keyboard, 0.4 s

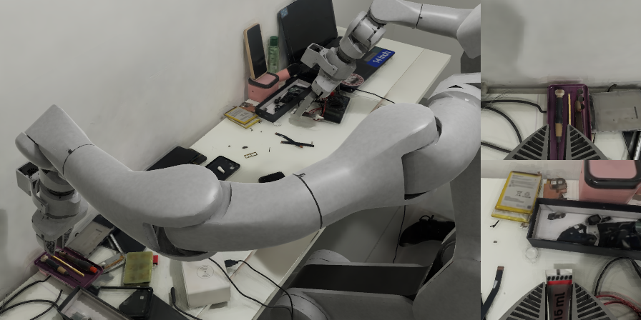R 181 874 1314, -40 89 24, 53 1 85, 26. L -394 816 720, -31 93 21, 56 0 83, 16. Camera 926, -1 63 78, 100 1 0

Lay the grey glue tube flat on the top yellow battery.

R> f1 x9
